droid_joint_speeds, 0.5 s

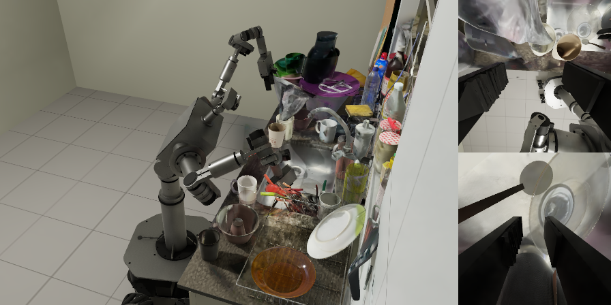R joints 74 74 -45 -91 101 43 -37, 650 -95 -85, 32 26 -91, 69 59 41, 28. L joints 55 -53 -137 -84 -134 105 -47, 523 358 293, 25 -5 -97, -16 -99 1, 72. Base. Head -2 42. Camera 553 -1678 1236, -10 82 -56, 99 12 0

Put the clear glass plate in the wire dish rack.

[-0.11, 0.01, 0.00, 0.13, 0.00, -0.01, -0.06, 0.61, 0.00, 0.00, 0.00, 0.00, 0.00, 0.00, 0.00, 0.01, 0.000, 0.000, 0.000, 0.00, 0.00]
